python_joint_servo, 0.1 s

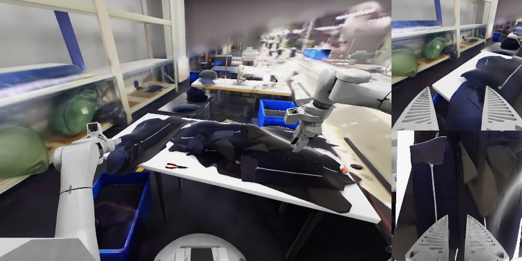R joints -18 -68 -64 -92 -11 -34 78, 362 -440 151, 28 -7 -96, 93 -21 29, 38. L joints 75 1 -18 -115 0 61 6, 421 468 137, 82 36 -45, 39 -92 -2, 119. Base. Camera -235 23 582, 87 0 -50, -1 -100 0
right.servo_j([-0.307, -1.189, -1.120, -1.602, -0.200, -0.592, 1.368])
right.gripper.move(0.038)
left.servo_j([1.313, 0.019, -0.313, -2.014, 0.000, 1.071, 0.103])
left.gripper.move(0.119)
base.move(0.000, 0.000, 0.000)

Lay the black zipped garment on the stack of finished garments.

right.gripper.move(0.039)
base.move(0.010, 0.000, 0.006)
